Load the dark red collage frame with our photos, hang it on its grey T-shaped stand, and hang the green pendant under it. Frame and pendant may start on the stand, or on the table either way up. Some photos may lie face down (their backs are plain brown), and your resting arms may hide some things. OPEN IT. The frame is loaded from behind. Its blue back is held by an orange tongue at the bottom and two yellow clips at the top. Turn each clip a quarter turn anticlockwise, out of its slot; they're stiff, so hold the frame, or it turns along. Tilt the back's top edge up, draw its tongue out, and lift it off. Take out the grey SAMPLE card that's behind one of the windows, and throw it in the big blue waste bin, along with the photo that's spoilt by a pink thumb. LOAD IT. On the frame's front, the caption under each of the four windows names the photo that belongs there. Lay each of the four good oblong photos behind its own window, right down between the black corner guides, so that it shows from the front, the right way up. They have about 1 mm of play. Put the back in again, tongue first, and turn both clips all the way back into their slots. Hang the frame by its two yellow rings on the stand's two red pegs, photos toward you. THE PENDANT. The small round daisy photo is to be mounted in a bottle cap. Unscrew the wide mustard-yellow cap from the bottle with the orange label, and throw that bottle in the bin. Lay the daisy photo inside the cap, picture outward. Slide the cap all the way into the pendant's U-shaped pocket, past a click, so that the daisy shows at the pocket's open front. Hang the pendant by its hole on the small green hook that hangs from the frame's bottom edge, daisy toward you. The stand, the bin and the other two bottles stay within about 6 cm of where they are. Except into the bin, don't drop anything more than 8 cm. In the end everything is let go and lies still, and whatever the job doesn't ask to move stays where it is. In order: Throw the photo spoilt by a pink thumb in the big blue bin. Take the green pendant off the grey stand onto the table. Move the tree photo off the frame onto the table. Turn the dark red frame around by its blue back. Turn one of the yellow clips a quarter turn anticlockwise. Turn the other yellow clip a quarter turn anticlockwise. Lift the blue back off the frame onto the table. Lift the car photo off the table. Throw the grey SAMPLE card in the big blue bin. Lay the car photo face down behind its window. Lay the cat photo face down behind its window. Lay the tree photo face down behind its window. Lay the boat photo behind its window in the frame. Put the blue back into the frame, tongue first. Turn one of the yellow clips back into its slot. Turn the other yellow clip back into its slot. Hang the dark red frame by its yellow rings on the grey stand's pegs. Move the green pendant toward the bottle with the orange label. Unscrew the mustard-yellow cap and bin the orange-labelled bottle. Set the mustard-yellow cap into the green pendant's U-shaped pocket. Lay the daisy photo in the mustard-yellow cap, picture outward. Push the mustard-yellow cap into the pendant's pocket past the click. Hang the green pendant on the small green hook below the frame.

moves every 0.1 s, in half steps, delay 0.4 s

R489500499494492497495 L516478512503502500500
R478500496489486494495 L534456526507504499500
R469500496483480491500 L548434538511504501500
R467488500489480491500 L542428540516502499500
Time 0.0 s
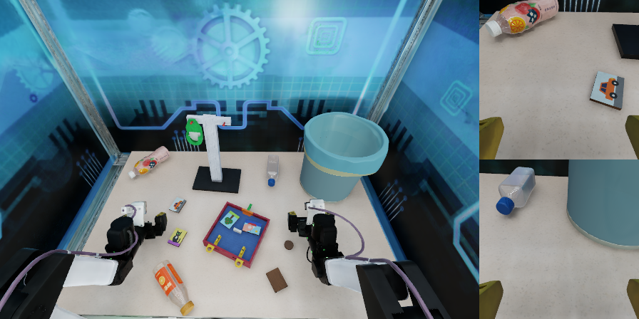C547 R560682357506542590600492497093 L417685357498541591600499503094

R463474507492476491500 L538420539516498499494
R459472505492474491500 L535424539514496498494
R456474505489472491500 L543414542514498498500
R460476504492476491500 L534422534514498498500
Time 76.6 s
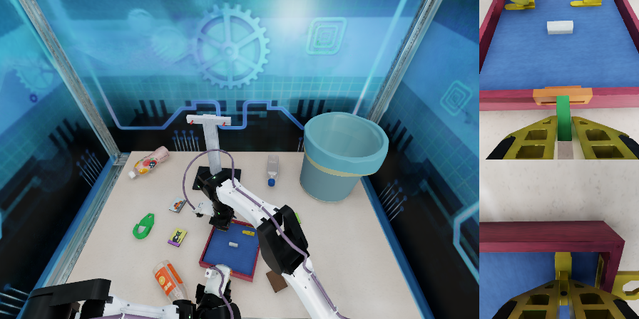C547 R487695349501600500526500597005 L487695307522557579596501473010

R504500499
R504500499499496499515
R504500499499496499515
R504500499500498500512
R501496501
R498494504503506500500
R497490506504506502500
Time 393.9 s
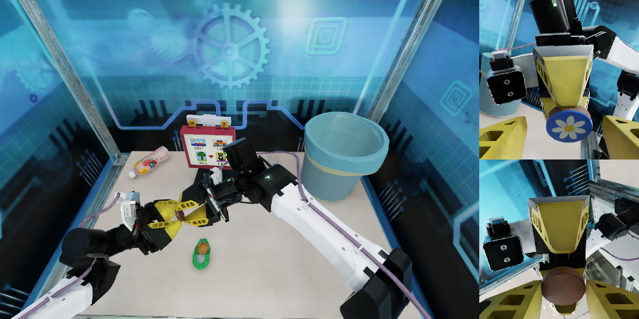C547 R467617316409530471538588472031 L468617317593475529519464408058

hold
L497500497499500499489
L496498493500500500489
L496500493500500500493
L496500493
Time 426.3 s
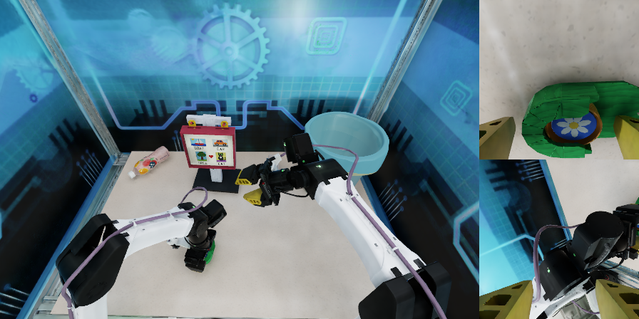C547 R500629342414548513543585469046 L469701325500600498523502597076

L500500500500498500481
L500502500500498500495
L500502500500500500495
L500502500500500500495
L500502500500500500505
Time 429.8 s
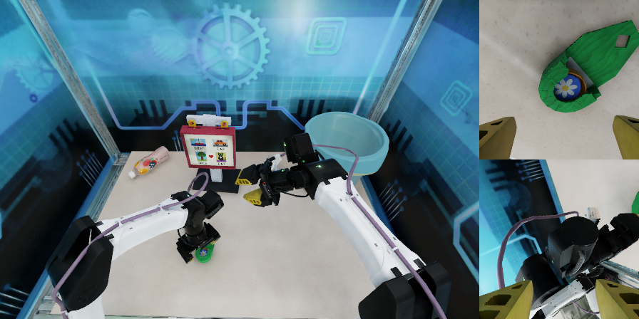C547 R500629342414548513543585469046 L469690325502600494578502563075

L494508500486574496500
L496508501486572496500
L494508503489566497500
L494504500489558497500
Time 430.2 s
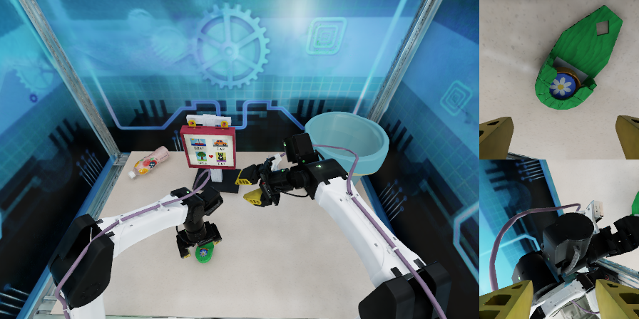C547 R500629342414548513543585469046 L469690326503600491593501537079

L494504500490552498500
L497504503490550498500
L496506504490550498500
L494504503490544498500
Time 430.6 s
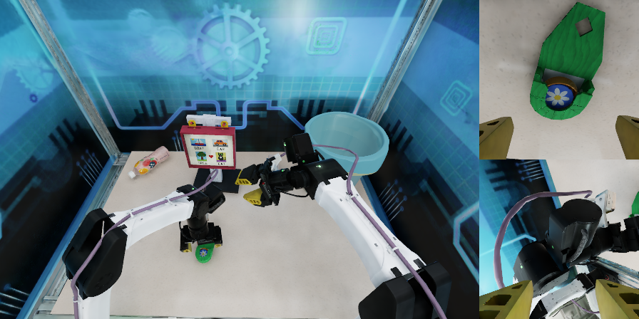C547 R500629342414548513543585469046 L469692328501599487599501515079

L492498500493534498500
L490494495493524498500
L490492492494520500500
L492494494494518500500
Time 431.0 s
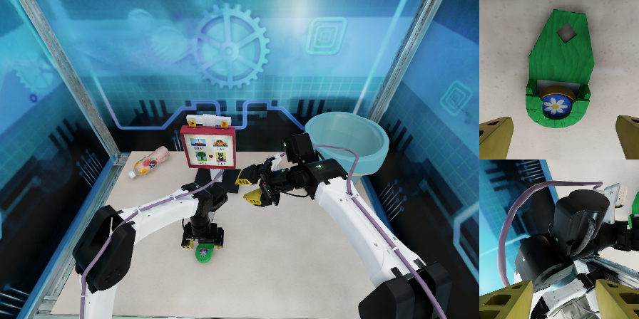C547 R500629342414548513543585469046 L470694329499599485600501498079

L493494495496516498500
L493496495496514498500
L494498497497510500500
L497498497497508500500
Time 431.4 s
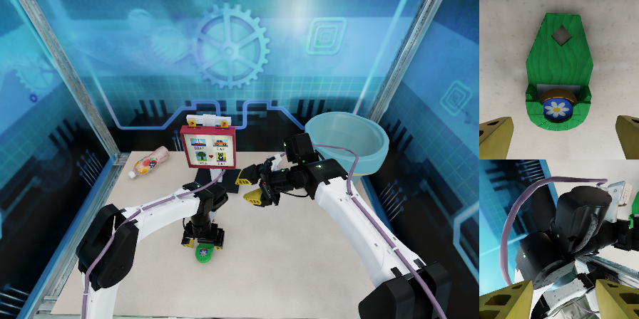C547 R500629342414548513543585469046 L470694329498599483600501491079

hold
hold
hold
hold
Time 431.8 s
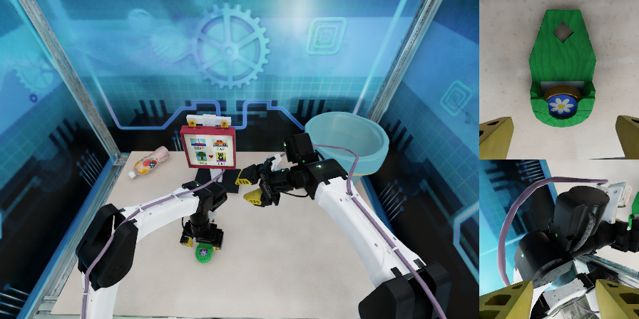C547 R500629342414548513543585469046 L469693329497598482599501486079

hold
hold
hold
L503514503506498497500
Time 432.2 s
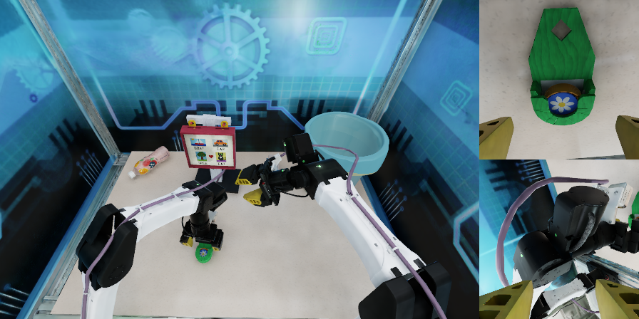C547 R500629342414548513543585469046 L469693329497598482599500484079

L503526506507500496500
L503528506509500495500
L503530506507500496500
L505528509509500498500
L505526509507500499500
L503530506
L500534503
L499534501501500501500
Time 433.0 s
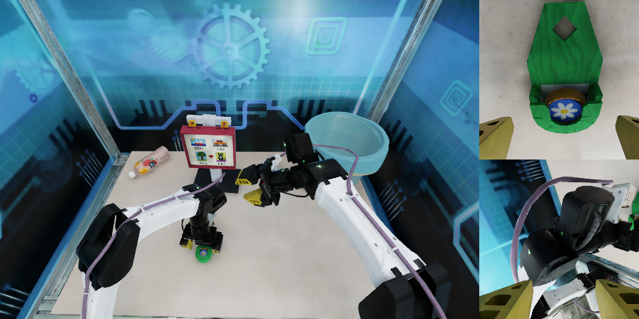C547 R500629342414548513543585469046 L469696329497598482599500484079

L500530503
L503524506
L504516507
L504512507507500499500
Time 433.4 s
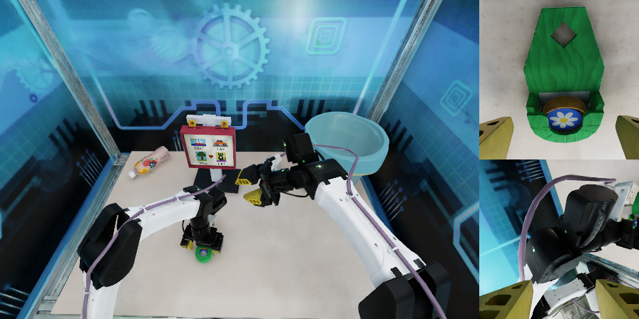C547 R500629342414548513543585469046 L468698328497598482599500484079

L504512507507500499500
L504512507507500499500
L501510504
L500508503
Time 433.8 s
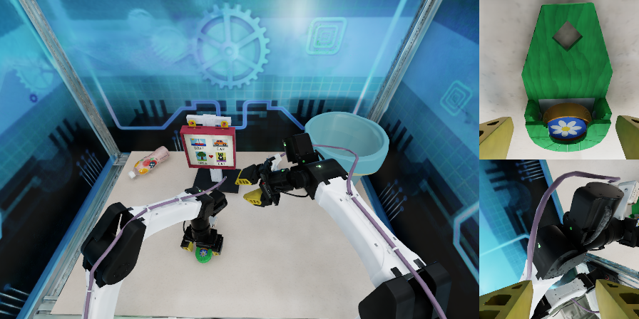C547 R500629342414548513543585469046 L468700328496598480599501484079

L500502503
hold
hold
L496498501
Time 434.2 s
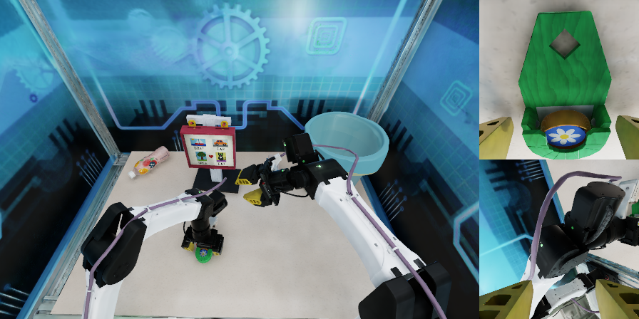C547 R500629342414548513543585469046 L469702329497598482599500484079

L496498501
L497498500
hold
hold
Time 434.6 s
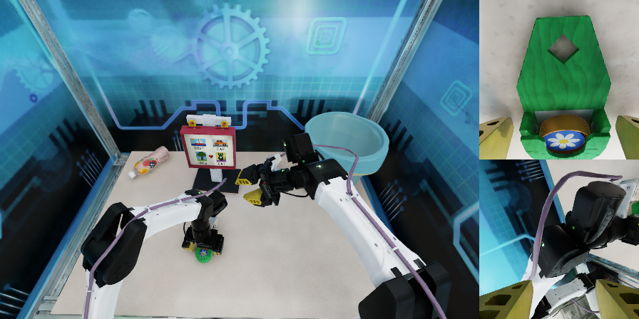C547 R500629342414548513543585469046 L469702329497598482599500484079

hold
hold
L500496500500500500460
L500496500499500499460
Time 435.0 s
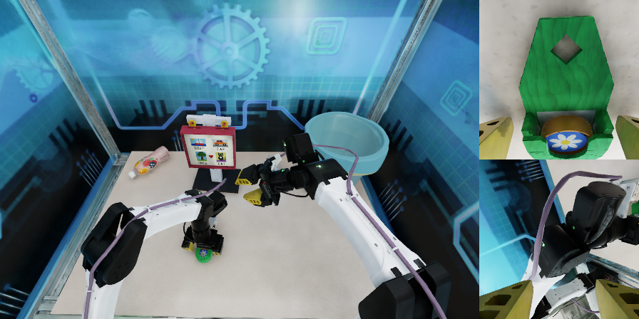C547 R500629342414548513543585469046 L468702329497598483599501484079

L500498500499500499460
L500496500499500499460
L501496499499500499460
L501498499499500499460
L501498499
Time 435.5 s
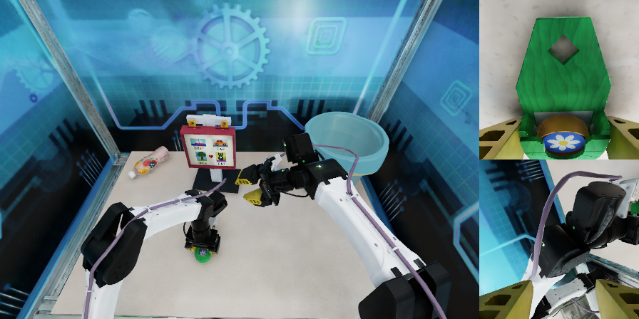C547 R500629342414548513543585469046 L468702329497598483599501484056

hold
L501498499
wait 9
L503490500501500499490
L506482503504500496490
L505468506504500496490
L505454506506500495490
L503440521520498493490
L504428537532498490490
L500430554543494488490
L495444563552492488490
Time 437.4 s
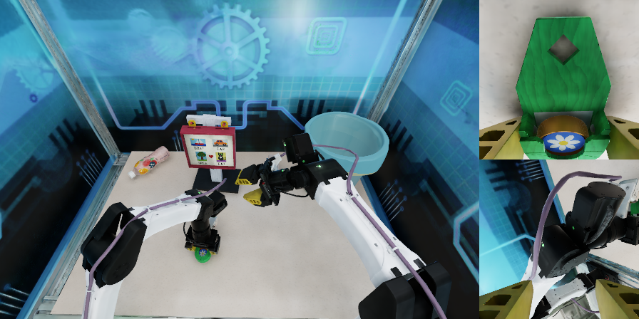C547 R500629342414548513543585469046 L468701329497598483599500484056

L492462572556490490490
L493468582561488490490
L501464591564486488490
L508458598569486487490
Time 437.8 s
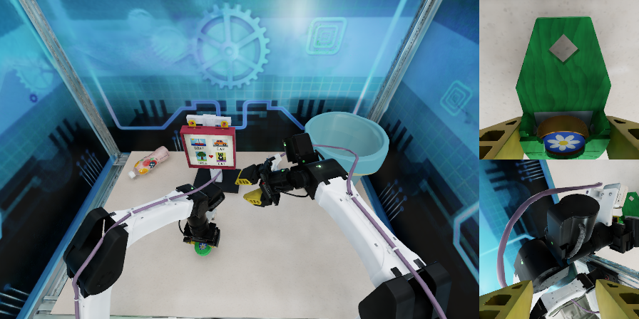C547 R500629342414548513543585469046 L469692332503600494599496484056

L515452600572486484490
L518452600573486482490
L522450599573486482490
L526446600575486481490
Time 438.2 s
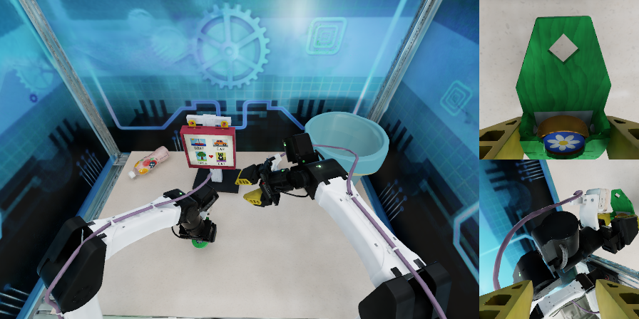C547 R500629342414548513543585469046 L467688339506598518599497486056

L530442599576486483490
L535438595579488483490
L541432593580488484490
L539428591581488486490
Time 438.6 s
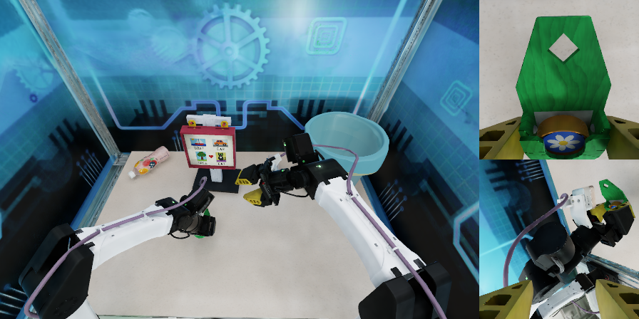C547 R500629342414548513543585469046 L467686346508592539599496488056

L538426593583486487490
L535434590581482491490
L530446586577478495490
L526458579574476498490
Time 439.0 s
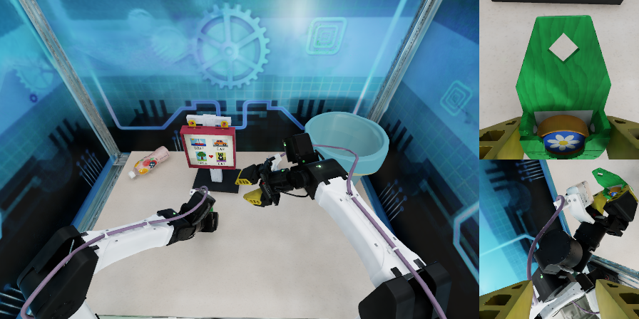C547 R500629342414548513543585469046 L469685355509578561599496491056

L518462573572472499490
L513460571572470499490
L505472574569468499490
L500476581571468498490
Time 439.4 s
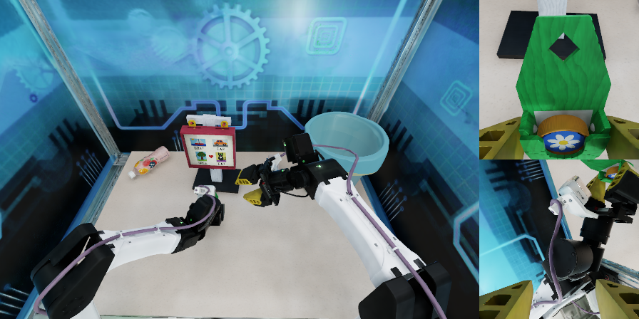C547 R500629342414548513543585469046 L475681366506554584600498495056

L492486575557488492490
L481490563542508487490
L478478544532514485490
L481484539523522484490
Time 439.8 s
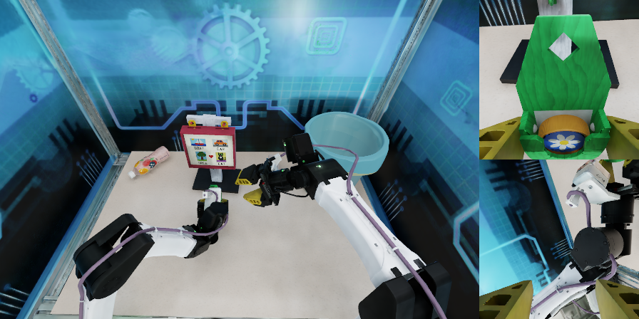C547 R500629342414548513543585469046 L476686373495536593600506503056

L494502529513532488490
L507504529510528491490
L513498532512520492490
L517488533515512492490
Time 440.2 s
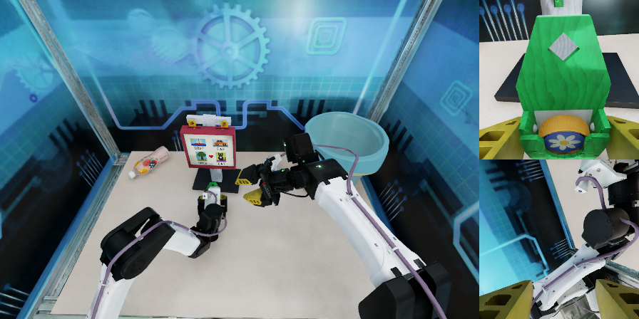C547 R500629342414548513543585469046 L473689382496524597600505503056

L521476535516508491490
L517468536518504490490
L510470529516502491490
L506482527513502494490
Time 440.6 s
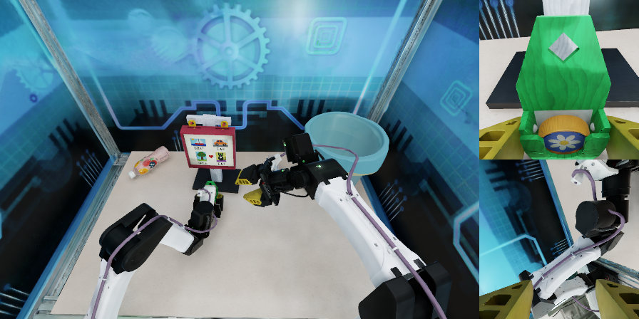C547 R500629342414548513543585469046 L471693385506526596600504493056

L503488527512500495490
L503488530512500495490
L503488530510500496490
L503490524510500496490
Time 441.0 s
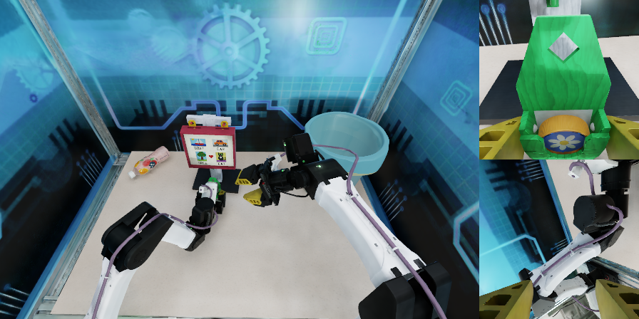C547 R500629342414548513543585469046 L473691388509524597599502490056

L502492517509500498490
L504494513509502498490
L502494511509502498490
L502492511510500496490
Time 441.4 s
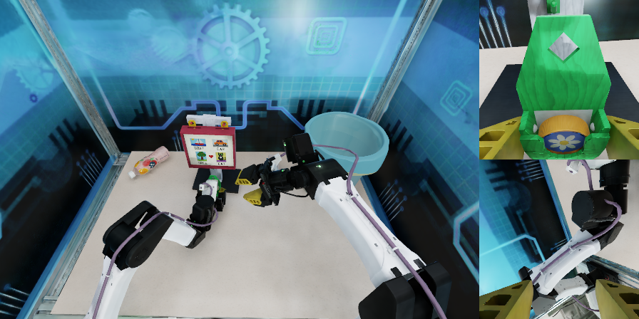C547 R500629342414548513543585469046 L474690391509523597600501490056

L501492513510500496490
L499490511510500496490
L501480510512500495490
L502472509513500494490
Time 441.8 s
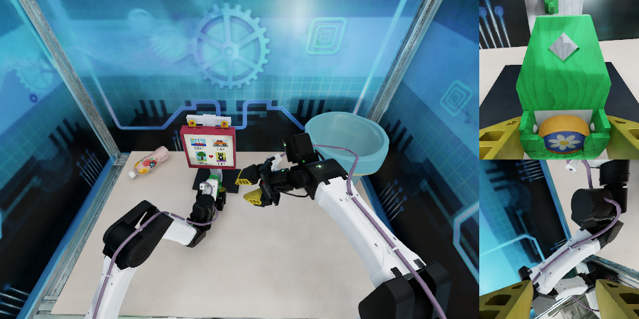C547 R500629342414548513543585469046 L474691391510524597599502490056

L505472506512500492490
L504480504509500495490
L503492500
hold
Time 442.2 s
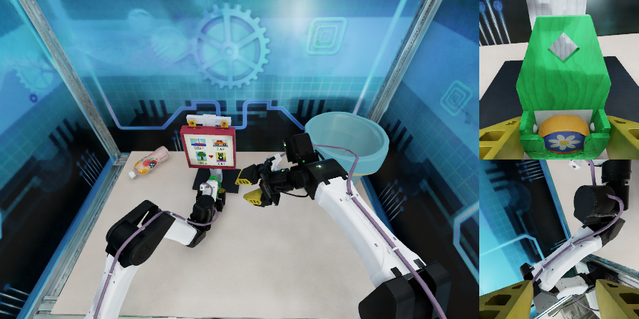C547 R500629342414548513543585469046 L473693392509523597599503490056

L501504499
L500506497
L500504497
hold
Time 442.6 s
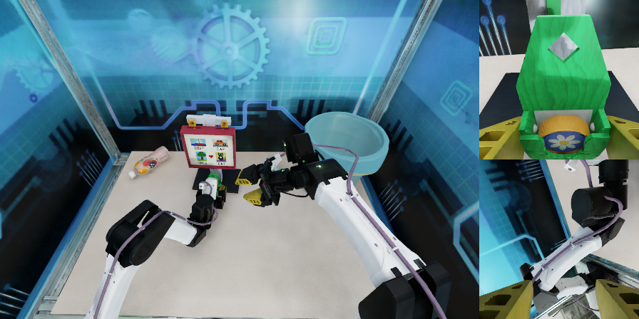C547 R500629342414548513543585469046 L474689393510518598599500490056

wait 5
L498502504
L497500511500502500490
L498498515
L499496520503502500490
L498498521
L499500520
L500500518
L500498518
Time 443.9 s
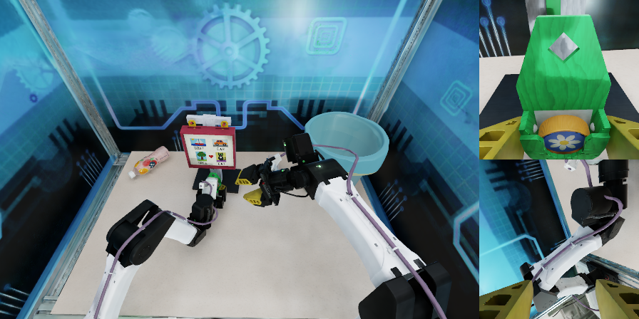C547 R500629342414548513543585469046 L474688394510517598599500490056

L499502514
L497508508
L498512504
L498514504494502503490
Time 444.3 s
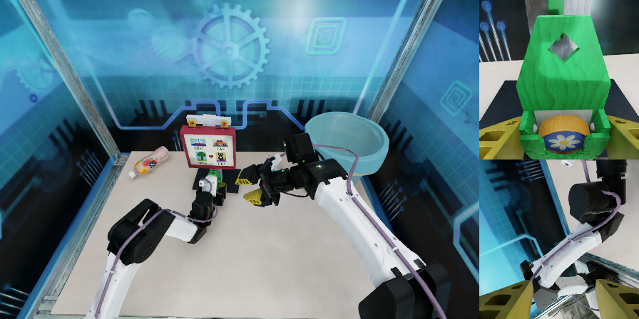C547 R500629342414548513543585469046 L474687397510516598599500490056

L498514504494502503490
L498514504494502503490
L497512503
L499510501
L500506500
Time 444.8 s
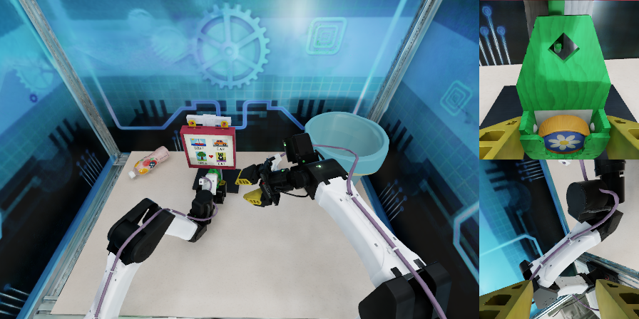C547 R500629342414548513543585469046 L474686398511515598599499489056

hold
hold
hold
hold
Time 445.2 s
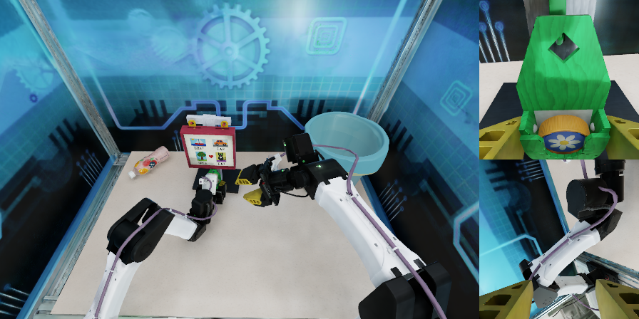C547 R500629342414548513543585469046 L474688398511517598599500489056

L500496503
L498494507
L500494508
L498496510
L498500510
L500504508
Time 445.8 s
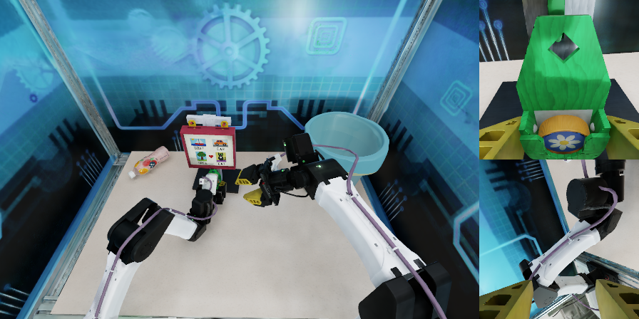C547 R500629342414548513543585469046 L474688398511517598599500489056

L500506508
L500506508
L500504506
hold
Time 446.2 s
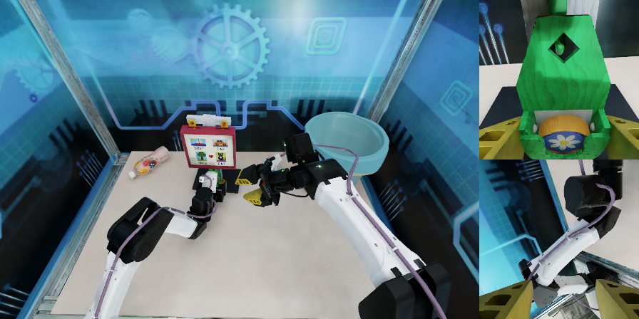C547 R500629342414548513543585469046 L474687400511516598599500489056

hold
hold
L500502503
L500506506
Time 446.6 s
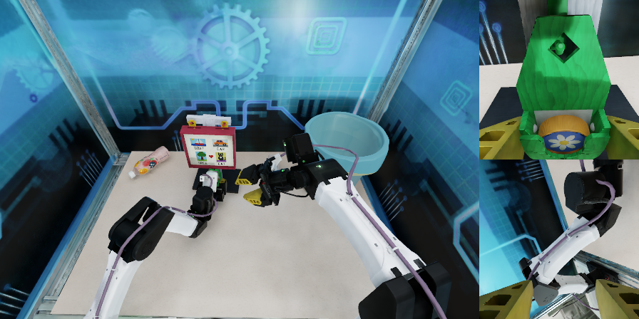C547 R500629342414548513543585469046 L474687401511517598599500489056

L501506510
L501508510
L502504511
L502504511
L501502507
L500502503
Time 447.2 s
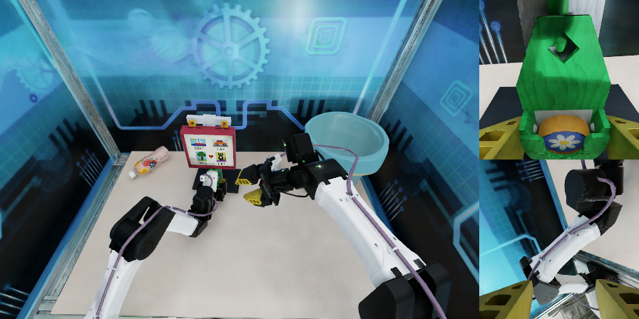C547 R500629342414548513543585469046 L474689402511517598599500489056

hold
hold
hold
L500502500500502500525
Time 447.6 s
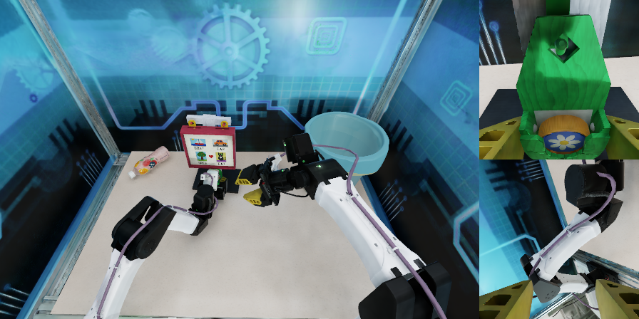C547 R500629342414548513543585469046 L474689404511517598599500489056

L500502500500502500525
L500502500500500500522
hold
hold
hold
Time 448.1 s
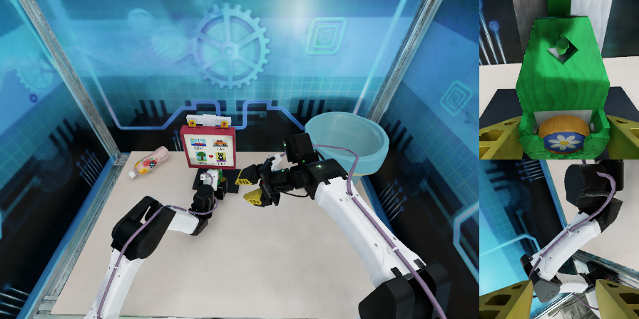C547 R500629342414548513543585469046 L474689404511517598599500489068

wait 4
L500498492
L500496482
L497496467
L492494456
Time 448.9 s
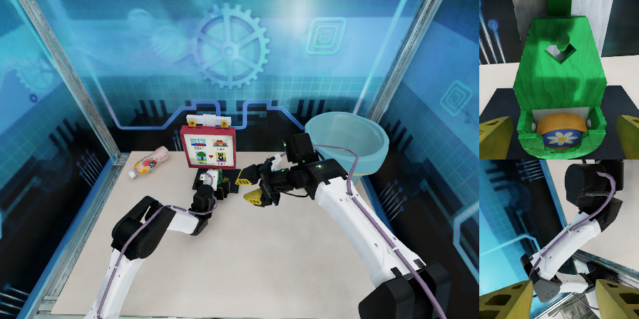C547 R500629342414548513543585469046 L474689404512517598599500488079

L489478434
L494448425510500496500
L490394409519502491500
L484362401525504489500
L486366434526502487500
L485358436530502486500
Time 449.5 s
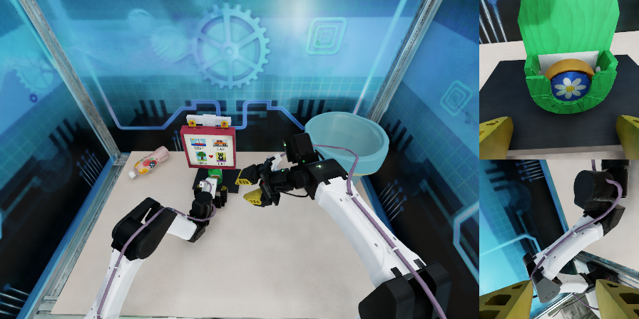C547 R500629342414548513543585469046 L472697397511525596599503488079

L481364423527502489500
L471366394525504491500
L483382424523504490500
L481376425525504489500
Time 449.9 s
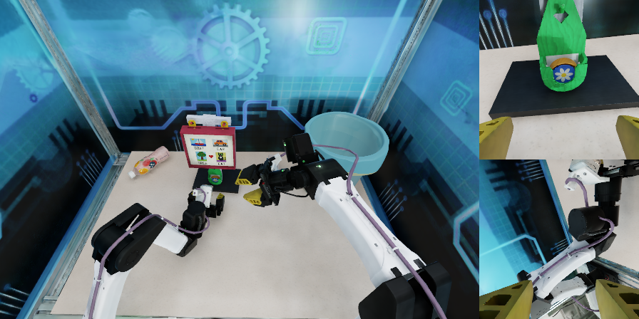C547 R500629342414548513543585469046 L470687383515521597599502484079

L475384415523504490500
L467382389520506493500
L468368384522506491500
L465374386520506493500
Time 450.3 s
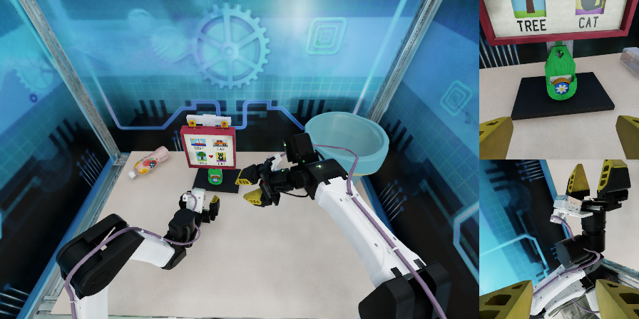C547 R500629342414548513543585469046 L467671371519512597598501481079

L462398386513504496500
L460420388507504502500
L470464422501502507500
L475502458495498510500
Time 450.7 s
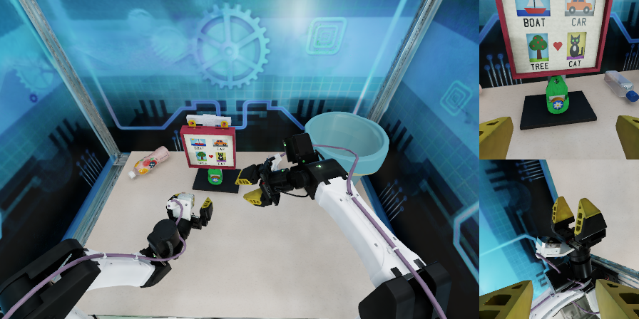C547 R500629342414548513543585469046 L464651354525499597597498475079

L484538488488496514500
L489546491488496514500
L489532491492498510500
L488526489494498505500
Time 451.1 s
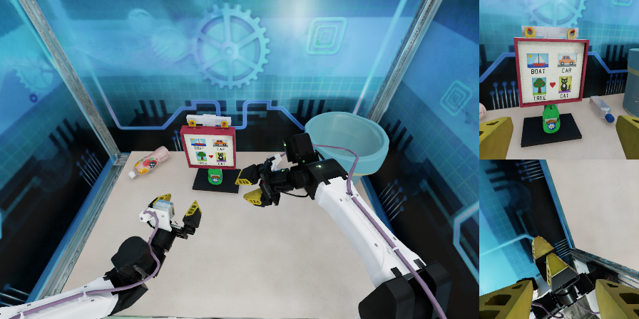C547 R500629342414548513543585469046 L461635341528489595596496471079

L492516491
L493500493
L496490496
L497490497
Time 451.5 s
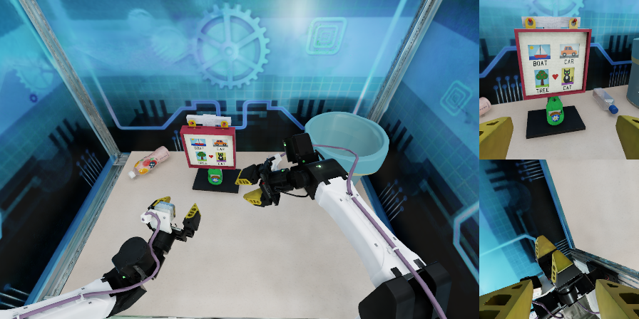C547 R500629342414548513543585469046 L460641341528496596596500472079

hold
hold
hold
hold
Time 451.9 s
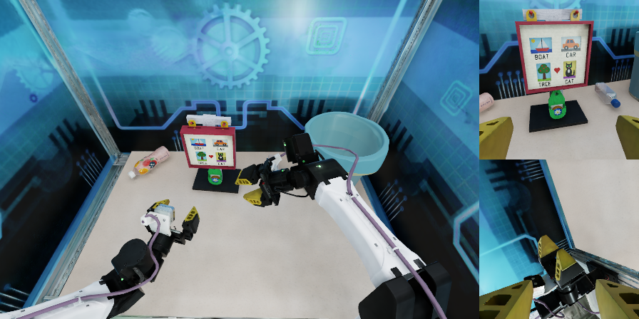C547 R500629342414548513543585469046 L459641340527497596596501473079

hold
hold
hold
hold
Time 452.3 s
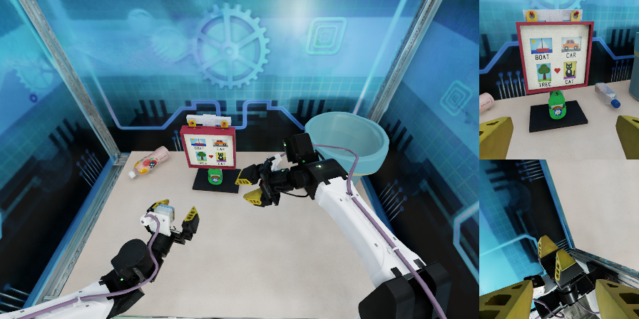C547 R500629342414548513543585469046 L459641340527497596596501473079

hold
hold
hold
hold
